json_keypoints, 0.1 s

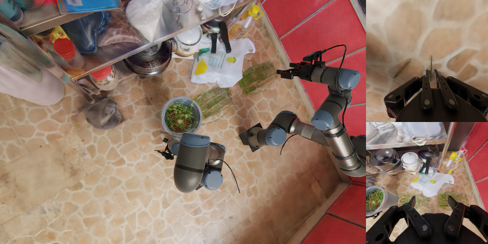R 374 -316 582, 51 0 -86, -2 -100 -1, 88. L 270 311 20, 5 -8 -100, 83 56 0, 18. Camera 415 509 1404, -4 -25 -97, -47 -85 24
{"right": {"points": [312.4, -315.2, 685.1, 374.8, -261.7, 582.4, 372.6, -369.3, 581.4]}, "left": {"points": [264.2, 320.7, 139.2, 286.3, 321.3, 19.7, 254.6, 299.9, 19.9]}}

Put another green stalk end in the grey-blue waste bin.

{"left": {"points": [263.9, 321.3, 137.1, 286.0, 321.8, 17.6, 254.1, 300.4, 17.8]}}
